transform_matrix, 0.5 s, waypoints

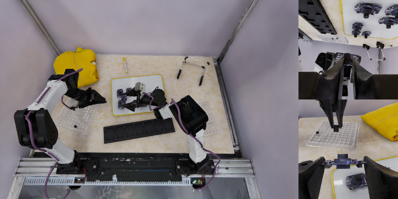R 325 74 147, 9 99 11, 100 -9 -1, 64. L 314 187 151, 0 -57 -82, 98 15 -11, 13. Camera -82 -48 931, 46 -2 -89, 0 -100 2
right matrix: -0.003 0.996 0.087 0.325 -0.106 -0.086 0.991 0.074 0.994 -0.007 0.105 0.147; gripper: 0.064
left matrix: -0.184 0.983 -0.001 0.314 0.808 0.151 -0.569 0.187 -0.559 -0.106 -0.822 0.151; gripper: 0.013

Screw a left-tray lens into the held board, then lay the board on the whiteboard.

right matrix: -0.003 0.996 0.086 0.325 -0.106 -0.086 0.991 0.074 0.994 -0.007 0.105 0.147; gripper: 0.023
left matrix: -0.258 0.965 -0.055 0.323 0.658 0.134 -0.741 0.116 -0.707 -0.227 -0.669 0.175; gripper: 0.000
